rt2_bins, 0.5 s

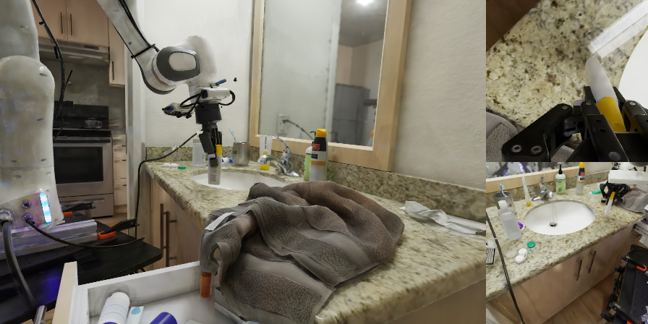R 284 368 89, 16 6 -98, -39 92 -1, 22. Camera 813 -241 205, -57 81 -14, 81 58 4

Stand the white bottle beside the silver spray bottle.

0 168 170 134 129 128 165 255
